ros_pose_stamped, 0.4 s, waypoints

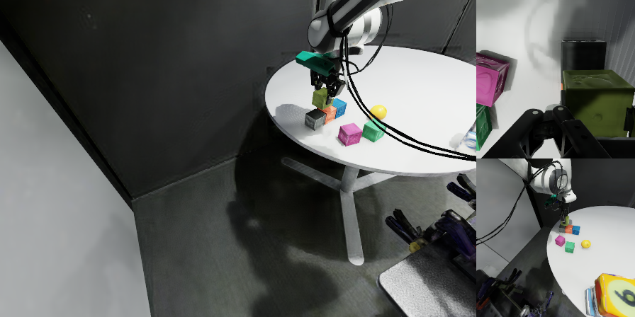R 734 -20 111, 3 2 -100, 99 12 3, 49. Camera 134 551 614, 67 -23 -70, -43 -90 -11
pose: {position: {x: 0.7338, y: -0.0203, z: 0.1110}, orientation: {x: 0.665, y: 0.747, z: 0.017, w: 0.003}}
gripper: {position: 0.0490}

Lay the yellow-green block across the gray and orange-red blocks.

pose: {position: {x: 0.7349, y: -0.0220, z: 0.0939}, orientation: {x: 0.667, y: 0.746, z: 0.001, w: -0.001}}
gripper: {position: 0.0090}
